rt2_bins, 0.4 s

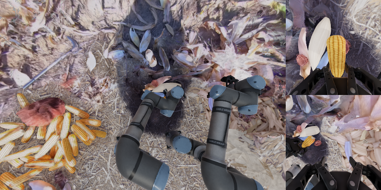R 311 -458 253, -8 16 -98, -17 -98 -14, 87. L 351 -171 80, 2 -3 -100, -90 -43 -1, 52. Camera 214 93 1144, 17 -6 -98, -8 -100 4

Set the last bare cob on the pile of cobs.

0 128 128 128 128 128 128 1 128 128 144 128 128 128 219
